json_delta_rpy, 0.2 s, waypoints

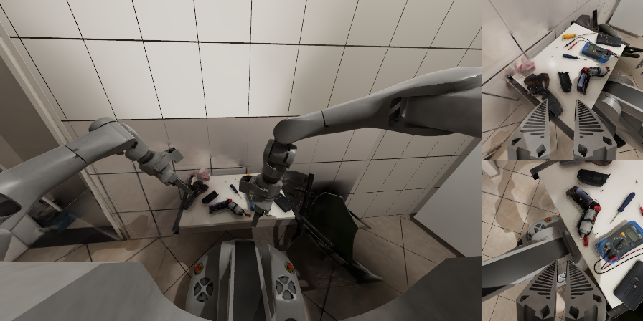R 159 -40 80, 6 14 -99, 92 -38 0, 21. L 304 272 134, 31 -35 -88, -74 -67 0, 65. Base. Camera -241 28 607, 86 -2 -50, -2 -100 1

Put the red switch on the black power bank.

{"right": {"position": {"x": 0.5, "y": -0.1, "z": -0.2}, "rotation": {"roll": -0.2, "pitch": 0.5, "yaw": -0.1}, "grip": 0.16}, "left": {"position": {"x": -0.2, "y": -0.7, "z": -0.2}, "rotation": {"roll": -0.5, "pitch": -0.5, "yaw": 0.5}}, "base": {"forward": 29.0, "left": 1.9, "turn_left": 0.0}}
